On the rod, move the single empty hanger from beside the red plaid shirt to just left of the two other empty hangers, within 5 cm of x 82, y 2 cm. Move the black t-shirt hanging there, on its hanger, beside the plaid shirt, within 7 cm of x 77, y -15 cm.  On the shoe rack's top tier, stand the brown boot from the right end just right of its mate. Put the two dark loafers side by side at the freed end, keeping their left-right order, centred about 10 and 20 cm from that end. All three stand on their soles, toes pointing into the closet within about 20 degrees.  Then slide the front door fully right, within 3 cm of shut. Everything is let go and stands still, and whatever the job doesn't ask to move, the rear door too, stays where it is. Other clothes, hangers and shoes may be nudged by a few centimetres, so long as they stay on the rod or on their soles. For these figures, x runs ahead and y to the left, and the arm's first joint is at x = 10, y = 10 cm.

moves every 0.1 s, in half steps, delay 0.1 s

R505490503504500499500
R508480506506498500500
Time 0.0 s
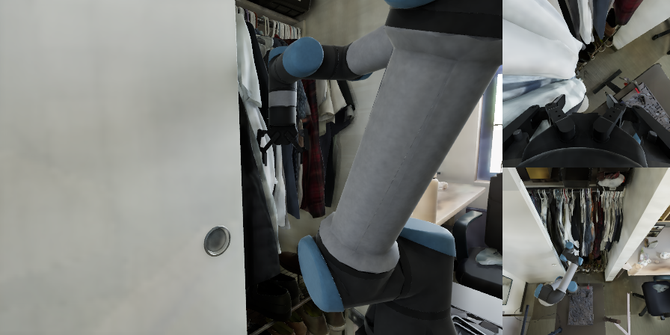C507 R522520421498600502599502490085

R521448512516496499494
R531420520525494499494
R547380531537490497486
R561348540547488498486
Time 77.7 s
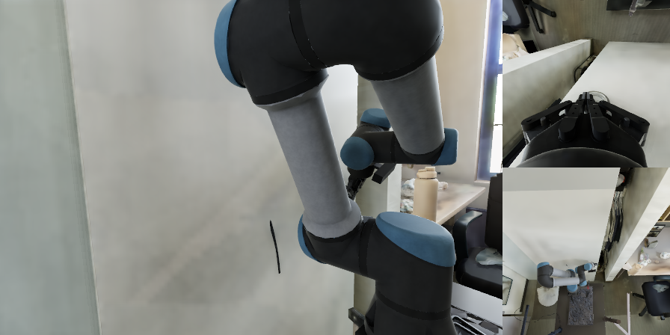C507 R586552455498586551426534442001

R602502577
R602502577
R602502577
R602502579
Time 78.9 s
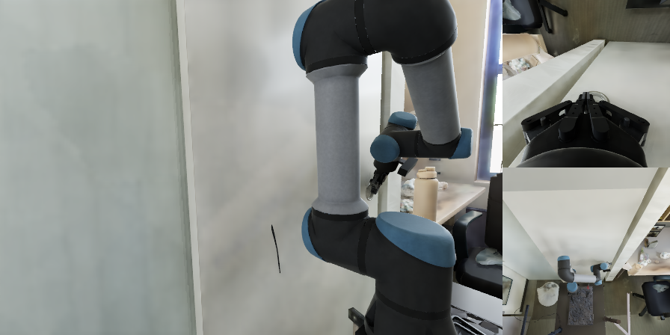C507 R619552481498586551426533442001

R529502520
R518502511
R513504507
R508504504
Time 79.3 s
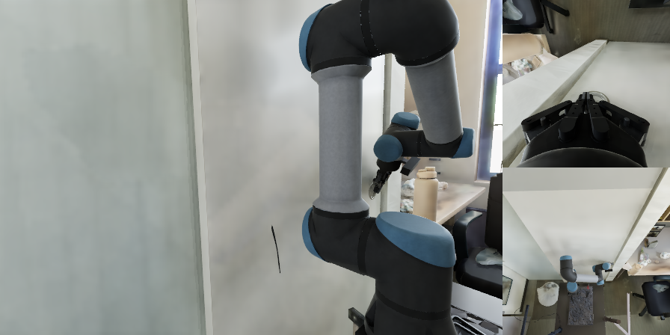C507 R622552483498586551426534442001

R505502503
R504502501
R504502501
R504502499
R506500492
R509496482
R513484462500500500514
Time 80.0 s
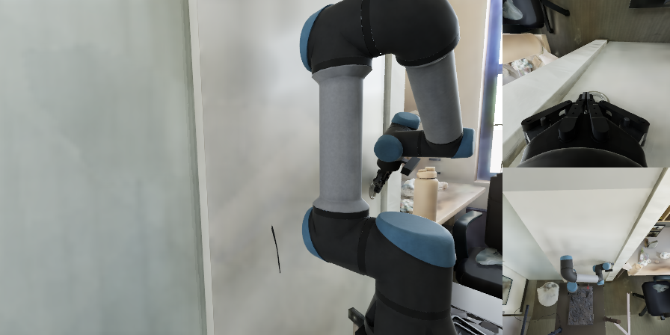C507 R622552483498586552426534442001

R514472445503498501506
R508448432506498505536
R502426424508496506536
R495412424509496508540
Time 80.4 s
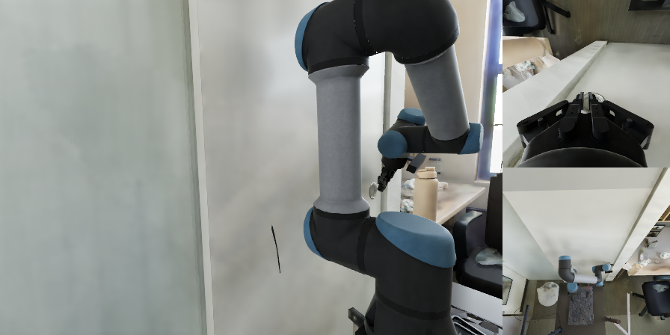C507 R624547477498585553426534442009

R492406427509496510540
R490420440509496508540
R491434452506496506536
R494456468506498505522
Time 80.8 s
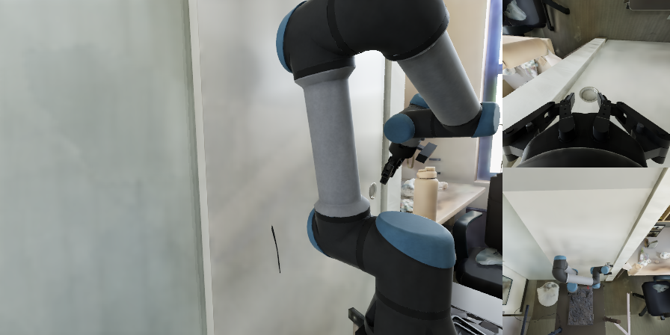C507 R623538469494583555426534442049

R496474480503498503521
R499486490503500501513
R500494494
hold
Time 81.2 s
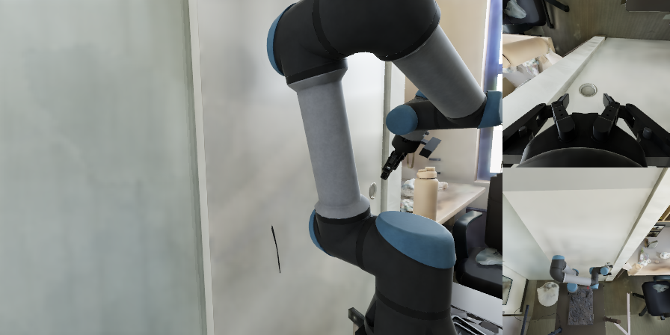C507 R622533466493582557426534442070

hold
hold
hold
hold
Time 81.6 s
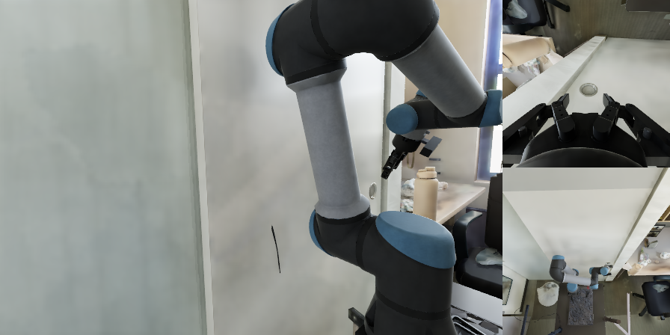C507 R623533466493582557426534442070

hold
hold
hold
hold
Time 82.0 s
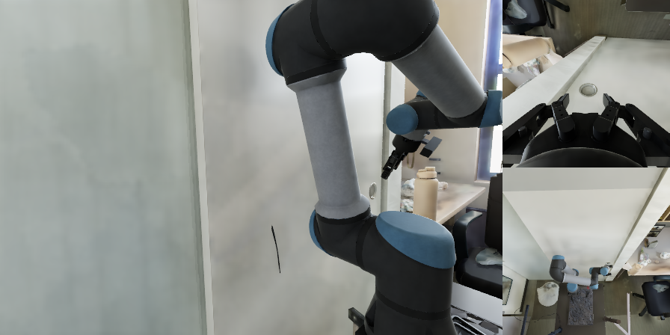C507 R623533466493582557426534442070

hold
hold
hold
hold
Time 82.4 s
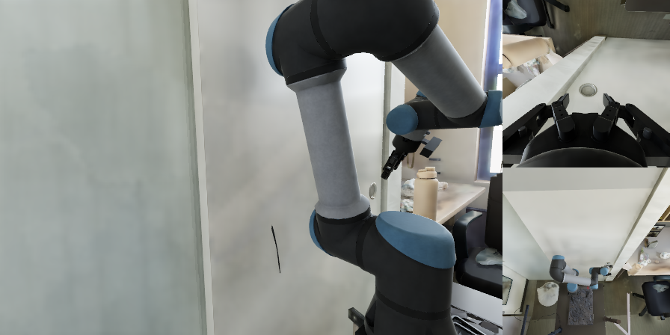C507 R623533466493582557426534442070

hold
hold
hold
hold
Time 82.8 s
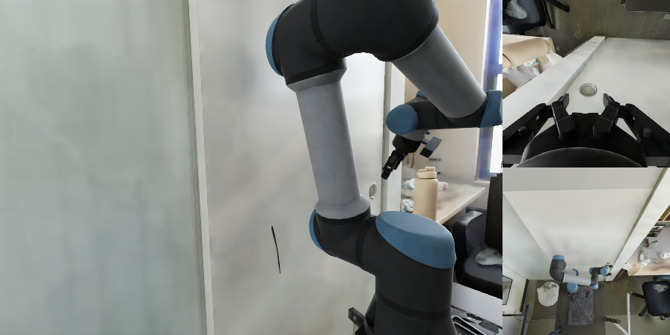C507 R623533466493582557426534442070

done
